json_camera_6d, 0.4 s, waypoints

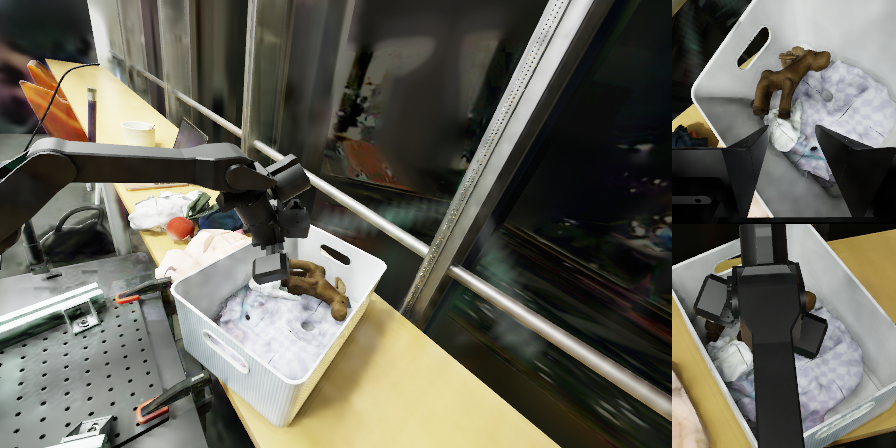R -120 72 582, 14 64 76, 18 74 -65, 53. Camera 545, 22 -85 -48
{"arm": {"position": [-0.120, 0.072, 0.582], "rotation": [0.974, -0.225, 0.012, 0.179, 0.739, -0.650], "gripper": 0.053}}

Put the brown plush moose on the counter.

{"arm": {"position": [-0.104, 0.148, 0.676], "rotation": [0.976, -0.218, 0.014, 0.176, 0.747, -0.641], "gripper": 0.053}}
